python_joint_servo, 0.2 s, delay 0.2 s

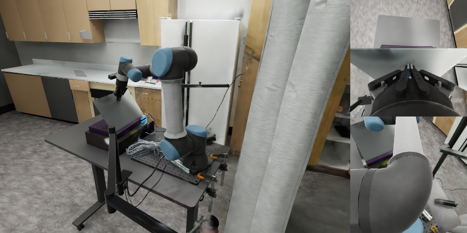R joints -178 -84 100 -125 -82 -24, 587 193 295, 30 16 -94, 47 -88 0, 1. Camera -703 661 746, 73 -54 -41, -59 -80 0
arm.servo_j([-3.103, -1.459, 1.751, -2.181, -1.425, -0.424])
arm.gripper.move(0.001)

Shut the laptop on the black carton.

arm.servo_j([-3.078, -1.376, 1.723, -2.234, -1.432, -0.404])
arm.gripper.move(0.000)
